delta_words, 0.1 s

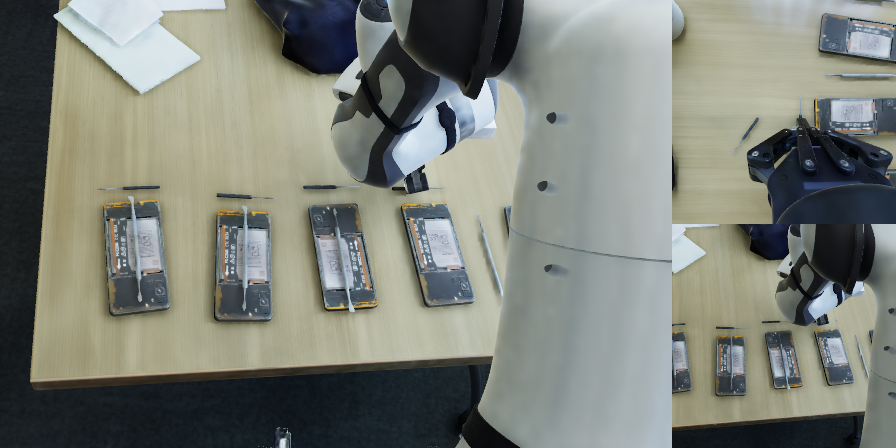R 270 833 642, 33 94 4, 16 -1 -99, 4. Camera 850, 16 82 55, 98 -19 0

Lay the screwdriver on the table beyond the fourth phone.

R down 1 away 2 tipaway 0 close 4
